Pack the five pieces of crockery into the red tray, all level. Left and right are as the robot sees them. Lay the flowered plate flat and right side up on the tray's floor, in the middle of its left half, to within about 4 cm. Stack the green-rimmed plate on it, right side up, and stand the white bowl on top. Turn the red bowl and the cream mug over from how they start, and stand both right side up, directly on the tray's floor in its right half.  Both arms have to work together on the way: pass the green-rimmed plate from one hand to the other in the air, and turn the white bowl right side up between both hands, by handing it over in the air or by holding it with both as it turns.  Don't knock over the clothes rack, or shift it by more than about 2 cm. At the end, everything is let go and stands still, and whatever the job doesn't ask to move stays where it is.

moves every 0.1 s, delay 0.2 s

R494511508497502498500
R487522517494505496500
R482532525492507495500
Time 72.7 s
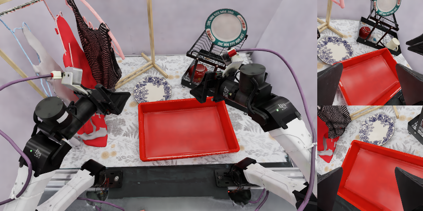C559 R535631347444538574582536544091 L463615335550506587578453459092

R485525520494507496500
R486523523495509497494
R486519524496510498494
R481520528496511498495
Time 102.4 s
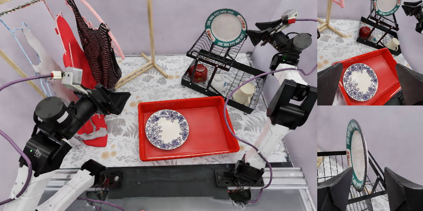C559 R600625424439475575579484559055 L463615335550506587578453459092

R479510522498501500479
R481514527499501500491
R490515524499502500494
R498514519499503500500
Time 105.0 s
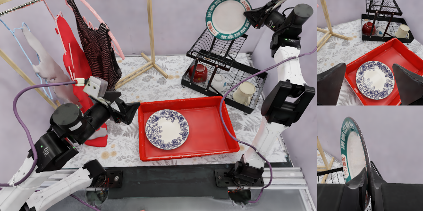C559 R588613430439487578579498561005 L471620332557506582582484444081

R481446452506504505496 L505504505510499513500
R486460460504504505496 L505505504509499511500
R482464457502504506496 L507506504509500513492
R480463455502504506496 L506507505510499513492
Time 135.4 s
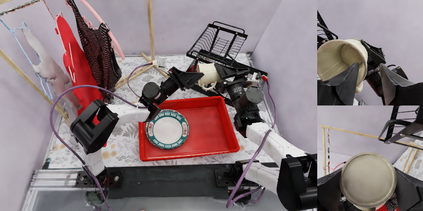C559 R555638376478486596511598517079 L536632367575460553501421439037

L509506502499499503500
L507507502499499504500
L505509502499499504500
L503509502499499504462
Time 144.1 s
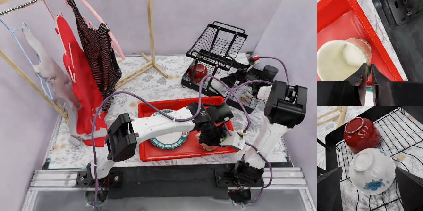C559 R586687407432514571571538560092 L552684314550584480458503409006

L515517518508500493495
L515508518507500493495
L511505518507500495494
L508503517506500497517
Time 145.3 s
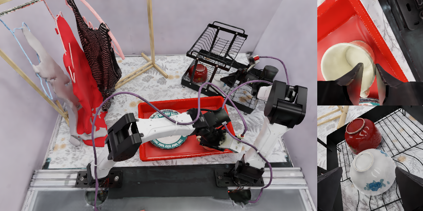C559 R586686407431514571570538561092 L556691316555581483457511410022

L496468501
L495459498
L486456495
L479455493
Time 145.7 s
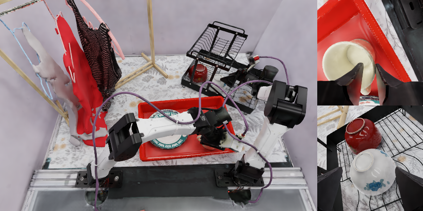C559 R586686407431514571570538561092 L556689317555582485457512410022

L475455491
L475452490
L477455490
L478463490
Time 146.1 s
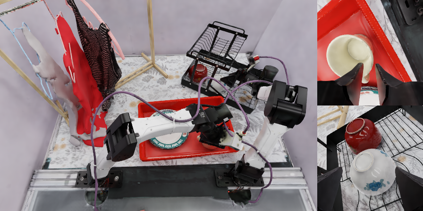C559 R586686407431514571570538561092 L553681316554583486458512410022

L480471491
L481475491
L482475492
L482474492
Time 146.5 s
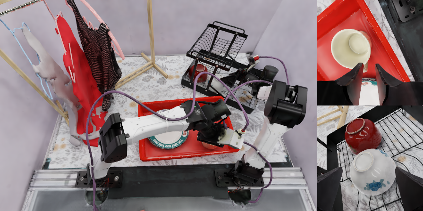C559 R586686407431514571570538561092 L550676316555582486458513410022

L482473492
L483474492
L485476492
L487479492
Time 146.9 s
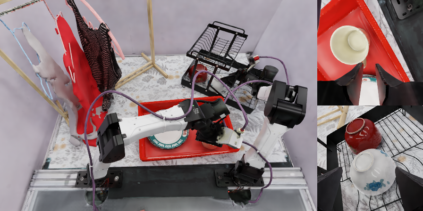C559 R586686407431514571570538561092 L549674315555583486458512410022

L488482493
L488482493
L489482493
L489482493
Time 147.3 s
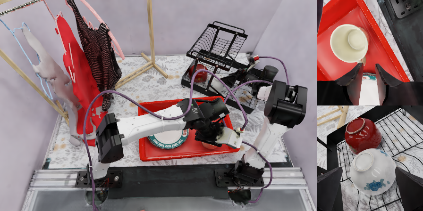C559 R586686407431514571570538561092 L548673315554583486458512410022

L490483493
L493489495
L496497496
L499504497
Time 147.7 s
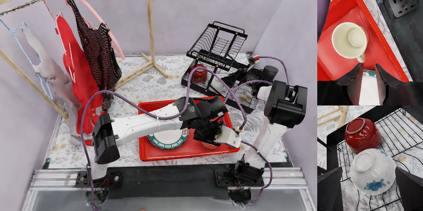C559 R586686407431514571570538561092 L546668314556582486458514410022

L500507497
L501506498
L502506499
L502506500
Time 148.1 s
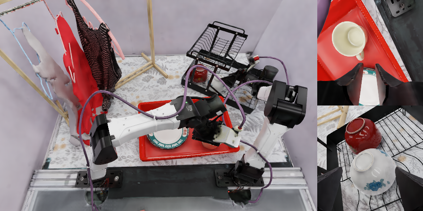C559 R586686407431514571570538561092 L545667314556582485458513410022

L501506500
L501506500
L501506500
L502505501
L502504501
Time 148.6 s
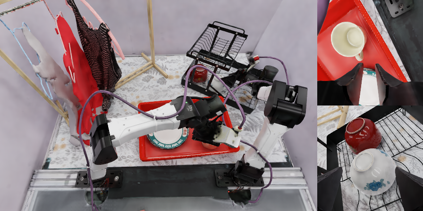C559 R586686407431514571570538561092 L544667313556582485458512410022

L502504501
L502502501
hold
L501499500
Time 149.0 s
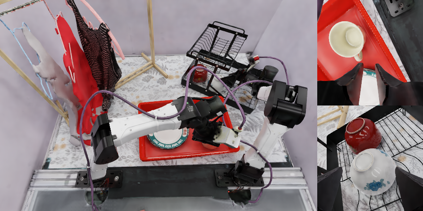C559 R586687407431514571570538561092 L545668313555582484458511410022

L501498500
hold
R492500506500501500500 L494496511508499497500
R485501511500502500500 L487493521516499495500
R478501517500503500500 L480489531523499493500
R475499521501504499500 L477474540529500489500
R484496519502504499500 L481462545532501484505
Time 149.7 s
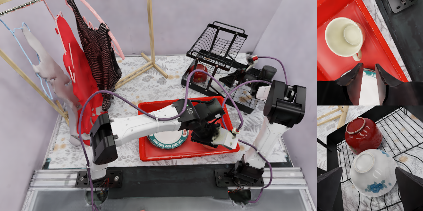C559 R582688408431515570569539560092 L541674315552585489458514410022

R495492515503505499500 L482461546534501484505
R502496511502504500500 L483465546534501485506
R503500510502503500500 L484469545534501487500
R502503509503502500500 L483469545534501487500
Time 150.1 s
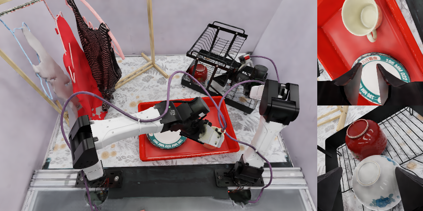C559 R577689410432516571571539559092 L534670324560580506460536416026

R502506508 L483467546534500487500
R502507507 L483464545535500486500
R501506506 L483461545535500486500
R501505505 L483461544535501486506
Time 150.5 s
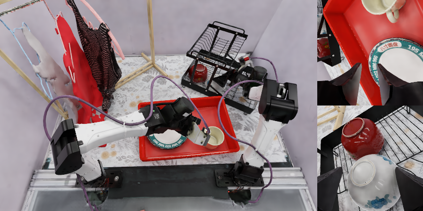C559 R578692411433515572571539558092 L527668334566571524463558428028

R501505505 L483460544535501486506
R501506505 L483459543536500486506
R501507505 L483458541536500486500
R501505504 L490460530529500488500
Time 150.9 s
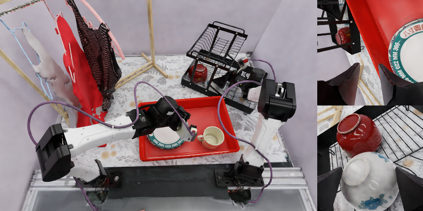C559 R578695412433515573572539558092 L520666345572558540468577445034

R502505504 L490458528527500489500
R502504504 L492458524526501489500
R502504503 L489462523525501490500
R502505503 L491467516520501491500
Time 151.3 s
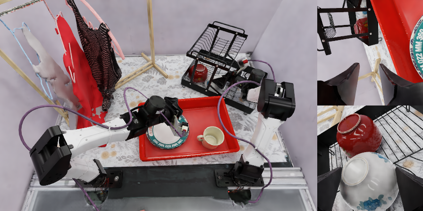C559 R578695412432513573571538559092 L515664353575543550474589463035

R502505503 L494466513518501492505
R502504503 L496467510517501492505
R502504503 L495470510516501493500
R502504503 L493474510515501494500
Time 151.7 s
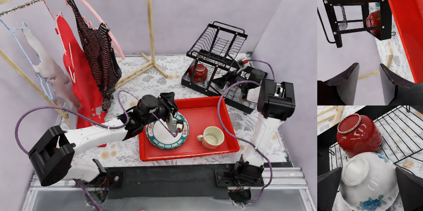C559 R578695412432513572571538560092 L512661358577532555478594475038

R502504502 L494476509514500494500
R502504502 L494477509513500495500
R502504502 L495480508513500495500
R502504502 L496482507511500496500
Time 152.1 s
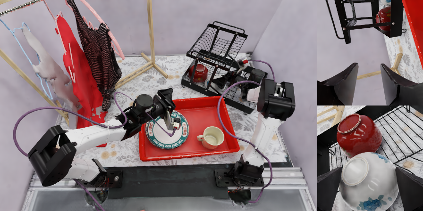C559 R578695412432512572571538560092 L510658361578523558482597485039

R502504502 L497486505509500497500
R502504502 L499488504507500498500
R502504502 L499489503505500498500
R502504502 L499491502504499499500
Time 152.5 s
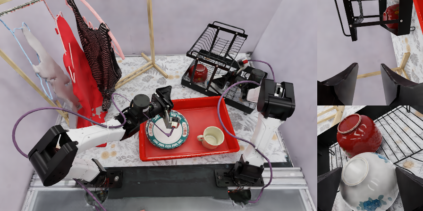C559 R578695412432512572571538560092 L509656362579518558484598490039

R501504502 L499492502504499499500
R502504502 L499493502504499499500
R502504502 L499493502504499499500
R502504502 L498495502
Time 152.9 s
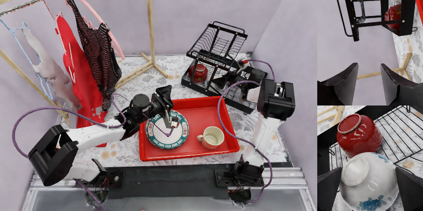C559 R578695412432512572571538560092 L509655363580517558485599492039

R502504502 L498498501
R502504502 L498500501
R502504502
R502504502
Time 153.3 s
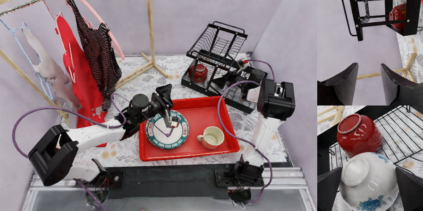C559 R578695412432512572571538560092 L509653363580514558486599495039

R502504502
R502504502499501499495
R502504502499501499495
R502504502499501499495
R502504502499501499506
R502504502
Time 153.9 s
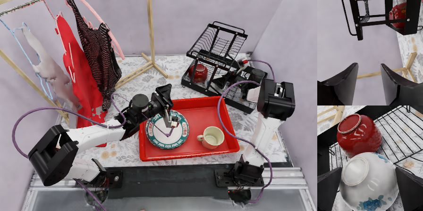C559 R578695412432512572571538560092 L509653363580515559486599495039

R508504496497504498500
R515504490496506498500
R521504483495508497500
R525504477494510496500
R529505473493511497500
R531505473492511497500
R531505473492511498500
R530505473491511497506
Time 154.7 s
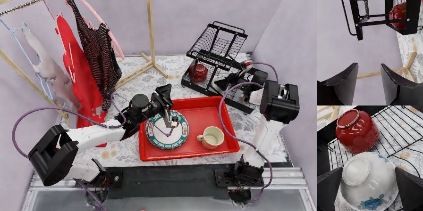C559 R583695407437516576575536555090 L509653363580515559486599495039

R529504473491511498500
R528504473491511498500
R523504478490509503500
R517503483489507508506
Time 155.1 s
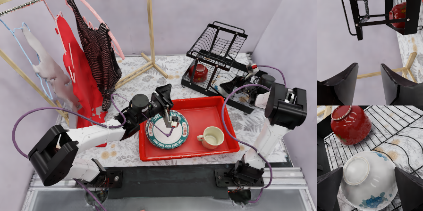C559 R588695402443520580580537548089 L509653363580515559486599495039

R513502488489505512500
R510501489487504516500
R510500490485502519500
R509500491484501521500
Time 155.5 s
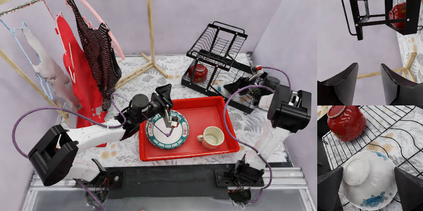C559 R592694399446521581581540544088 L509653363580515559486599495039

R507501492484499522500
R505501492484498522500
R504501491484497522500
R503501491484496521500
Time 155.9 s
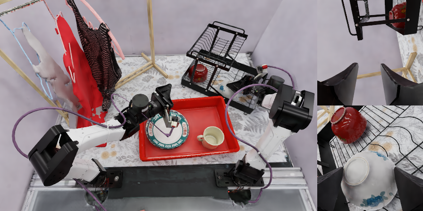C559 R595693399443520580575553540087 L509653363580515559486599495039

R502502490483496521500
R500502490482495520500
R499503490481495520500
R498503489481494519500
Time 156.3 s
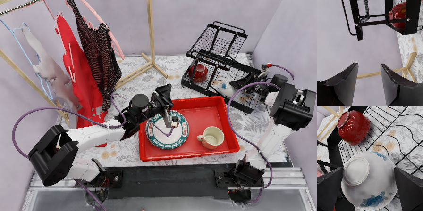C559 R597692400438518577566565538087 L509653363580515559486599495039

R496504488481494519500
R494505486481493518500
R492505485480493517500
R490505483480492516506
